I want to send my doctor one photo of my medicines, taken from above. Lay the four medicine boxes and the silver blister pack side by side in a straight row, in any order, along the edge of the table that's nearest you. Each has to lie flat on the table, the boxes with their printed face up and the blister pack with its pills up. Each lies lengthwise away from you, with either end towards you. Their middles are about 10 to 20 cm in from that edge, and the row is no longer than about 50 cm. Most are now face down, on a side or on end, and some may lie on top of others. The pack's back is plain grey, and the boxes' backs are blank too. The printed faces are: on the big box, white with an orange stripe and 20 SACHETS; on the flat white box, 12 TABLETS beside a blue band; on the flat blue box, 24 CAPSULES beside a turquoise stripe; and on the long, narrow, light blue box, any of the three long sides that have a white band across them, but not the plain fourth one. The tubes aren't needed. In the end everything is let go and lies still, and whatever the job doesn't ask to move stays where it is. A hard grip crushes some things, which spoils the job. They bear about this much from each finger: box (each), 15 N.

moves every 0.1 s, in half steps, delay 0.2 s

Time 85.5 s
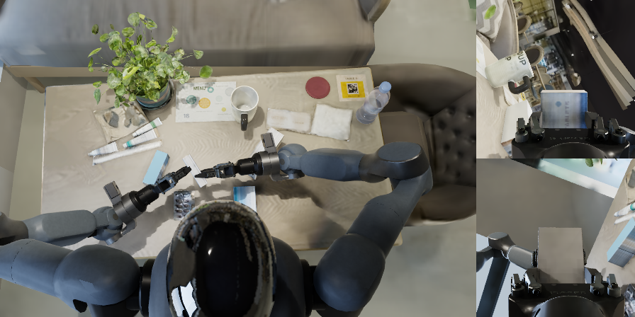C572 R466775326402494479487593535074e599717314 L468773334582490556513408464062e359706269

R500500500500500500506
hold
hold
hold
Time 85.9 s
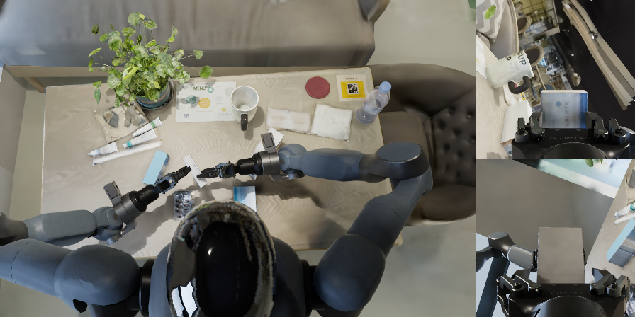C572 R466775326402494479487593535094e601716313 L468773334582490556513408464062e359704267

hold
R530502507 L504510494493502512500
R559504513 L510520490487502523500
R597502526494514492500 L513522487481502533500
R617494529489526485500e598460414 L517526481476504539500
R625486524485532485500e607456389 L519522481478504539500
R617482519483536485500 L521522481478504539500
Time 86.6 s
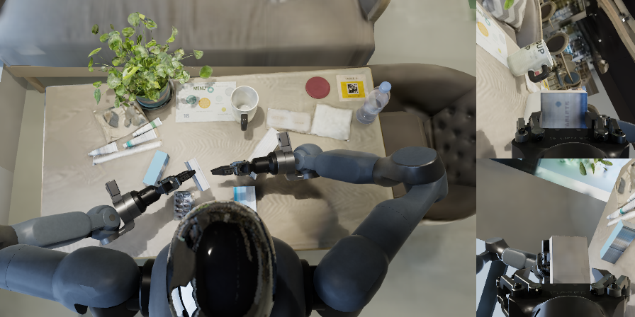C572 R484775330401499488495595532094e610711304 L470781332582519554536410477062e357698262

R617490517481536485500 L521522481476504541500
R619496517481536485500 L523520481478504541500
R619510519481536483500e549458384 L525520481478504539500
R619516519483536483500e537462390 L525522481476506539500
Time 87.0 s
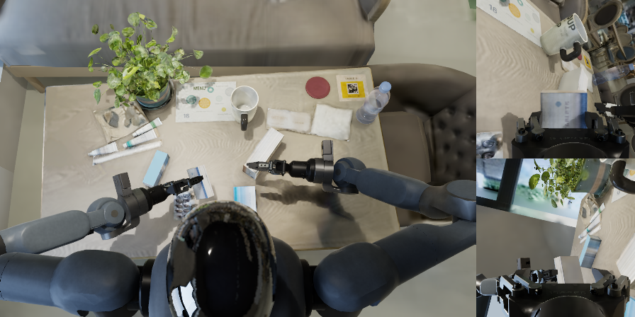C572 R510774335402511515513598518094e627701281 L472789328571554545564424492062e356694259

R609522519485532485500 L523522481478506541500
R599526516485530487500 L523524483478506541500e526542593
R577522513488524489500 L523526481478506541500e541550612
R558520505490516492500 L521528483478506541500
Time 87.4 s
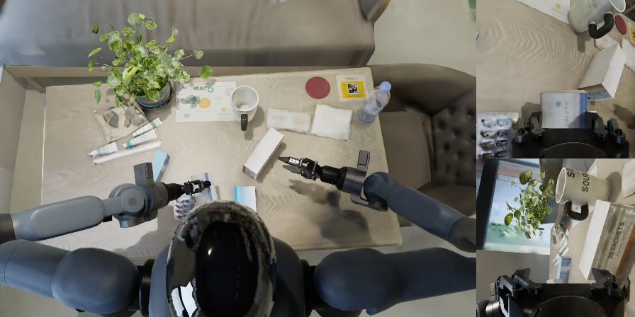C572 R533779340410524536527596501094e633693263 L475796323549581531585447502062e361698274

R526510501494508496500 L519530485476504541500
R508504498 L516532493478502541500
L514532495478504541500
L512530495480504539500
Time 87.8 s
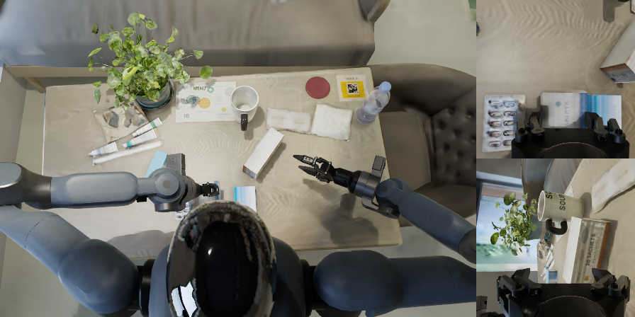C572 R540781341414529541530595495094e634690257 L478803318522597512597477506062e375706299

L508536504489500528500e579530560
L504542504493498516500e549530530
L498538500496498508500
L498530500
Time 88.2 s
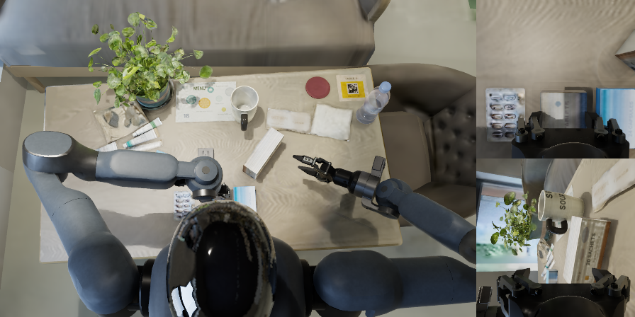C572 R540781341414529541530595495094e634690257 L480810317501600502600498505062e391711315

L498522502
L498514500
L498508500500500500520
L498504500500500500520
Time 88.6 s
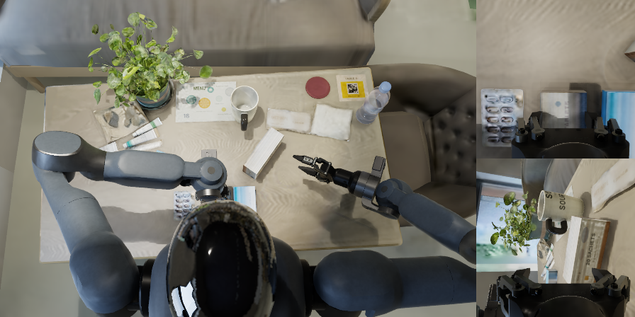C572 R540781341414529542530595495094e634690257 L480814317500600501600500506062e394714316

L498502500500500500514
L500502500
hold
hold
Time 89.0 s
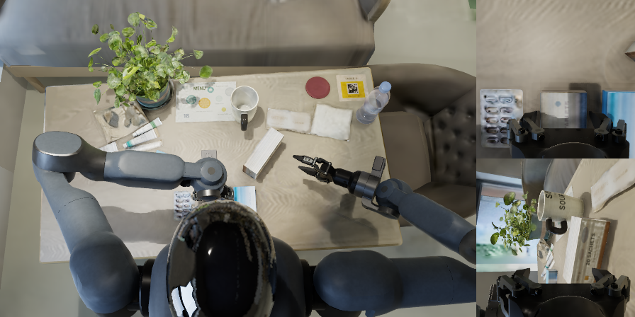C572 R540781341414529542530595495094e634690257 L480814316500600501600500506081e394714316

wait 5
L502472502
L504442504
L537432534508520496487
L566440557514536495487
L579448570518542495491
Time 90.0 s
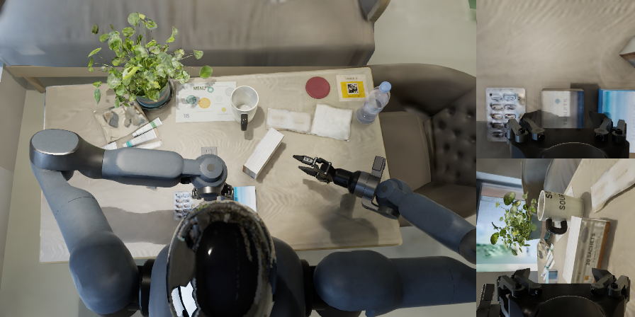C572 R540781341414529542530595495094e634690257 L483806319501600502600499500078e396710319

L579452576520542495500
L581454574518540495500
L581454576518540495500e555452534
L573458569516538497500e549452528
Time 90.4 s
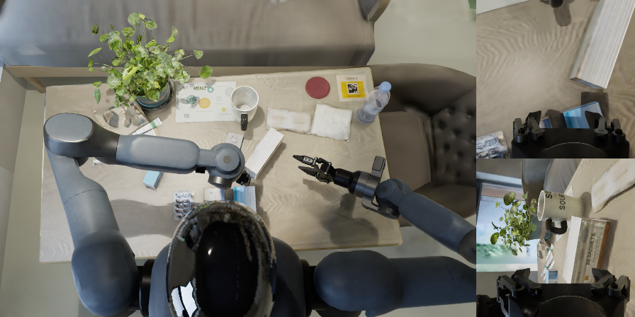C572 R540781341414529542530595495094e634690257 L500796333508599514595497468069e406704326

L561462563516534499500
L544486546510520496500
L531506533506510498500
L511510517e514488507
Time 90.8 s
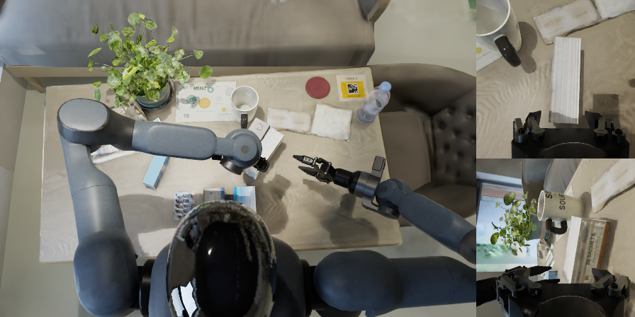C572 R540781341414529542530595495094e634690257 L513790345515597521584499446069e414697330

L504504502e506484504
L500498504
hold
hold
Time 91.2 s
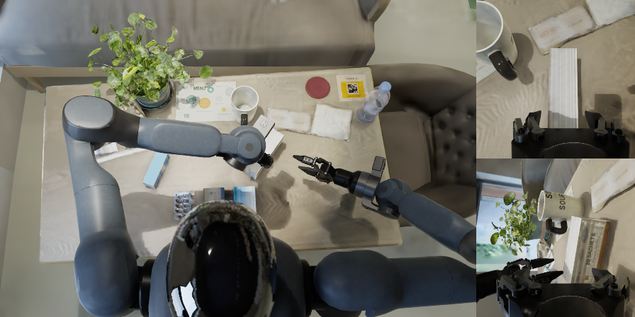C572 R540781341414529542530595495094e634690257 L515791347515596522583500444069e417697331

hold
L506532506500500498495
L509564514500500500495
L504570510498500502492
L507554512500500500492
L504538510500500500493
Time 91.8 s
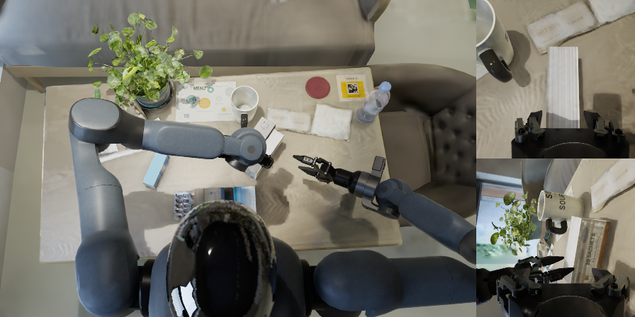C572 R540781341414529542530595495094e634690257 L517800349515596522583500444063e418701331

L502528504
L500512504500500500492
L500504500500500500492
L500500500500500500492
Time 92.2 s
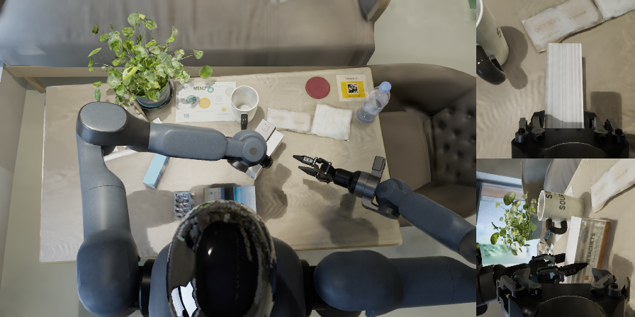C572 R540781341414529542530595495094e634690257 L517806350515596522583500444055e420704331

L500500500500500500492
L500500500500500500495
L500500500500500500495
L500490500500500500506
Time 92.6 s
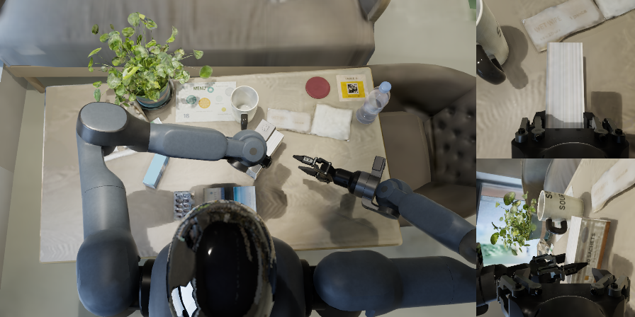C572 R540781341414529542530595495094e634690257 L517806350515596522583500444051e420704331

L500478500
L502460502e500466506
L502448504e500458506
L500454504
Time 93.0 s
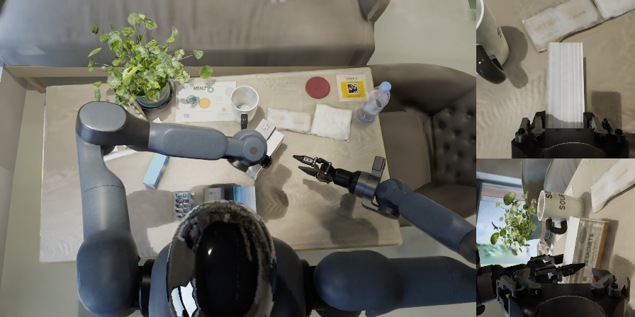C572 R540781341414529542530595495094e634690257 L517802350515597521583499444051e420702332

L500462502
L498478502
L502490504
hold
